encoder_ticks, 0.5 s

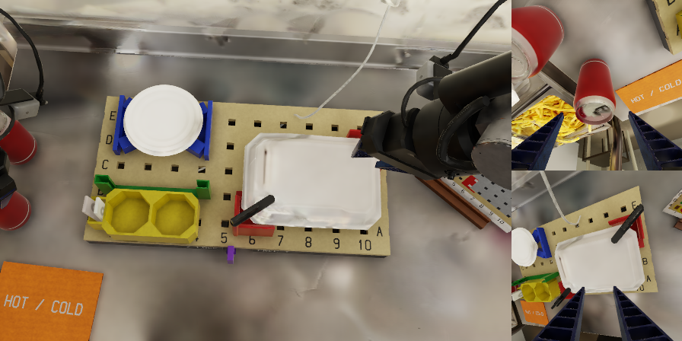R joints -67 -70 39 -111 -90 81 -21, 410 -157 218, 28 29 -92, -20 -92 -35, 39. L joints -79 76 -75 -78 93 95 105, 361 413 137, -21 15 -97, -60 -80 1, 88. Camera 149 13 857, 34 -2 -94, 5 -100 3
1285,1250,2494,789,1028,2969,1814,39,1149,2916,1196,1164,3107,3126,3244,88

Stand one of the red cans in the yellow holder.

1292,1141,2472,826,1025,3011,1982,40,1134,2919,1173,1163,3115,3117,3244,88
